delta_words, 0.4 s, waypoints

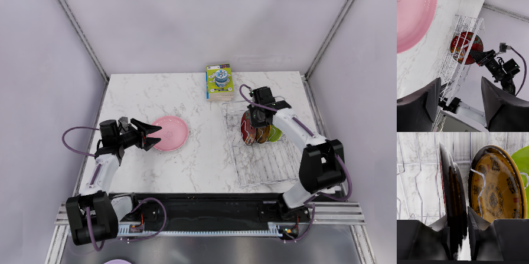R 223 845 513, -5 87 48, 99 0 11, 14. L -192 788 444, 65 41 64, 18 -90 40, 56. Camera 955, -3 87 49, 100 3 0

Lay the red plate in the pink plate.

R right 13 down 1 near 6 tipnear 1 ccw 1 tipright 3 close 14 L right 21 up 32 near 3 tipaway 3 tipright 9 open 1
